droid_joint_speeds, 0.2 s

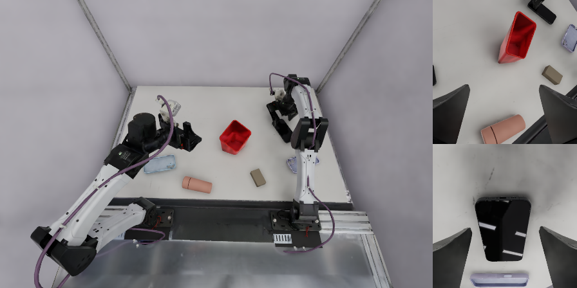R joints -1 151 147 -79 -4 -24, 495 -314 38, 12 6 -99, 40 -92 -1, 90. L joints -28 52 54 -23 14 -15, 256 125 268, 70 -61 -38, -53 -79 31, 90. Camera -114 16 848, 49 2 -87, 2 -100 -1

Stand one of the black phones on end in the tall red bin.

[-0.01, 0.05, 0.00, 0.06, 0.00, -0.01, 0.00, 0.00, 0.00, 0.00, 0.00, 0.00, 0.00, 0.00]
